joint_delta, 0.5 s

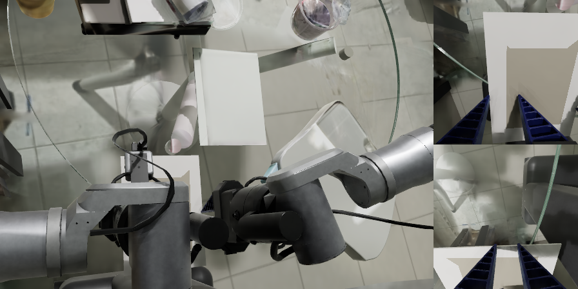R joints -62 -40 98 -125 -40 69 111, 145 -57 13, 0 6 -100, -100 0 0, 34. L joints -34 39 -75 -128 25 89 -1, 161 79 16, 14 -7 -99, 1 -100 7, 46. Camera 147 195 720, 19 -37 -91, -8 -93 36

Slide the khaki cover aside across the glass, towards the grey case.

R493471496477495492493501 L496521510480515493503497
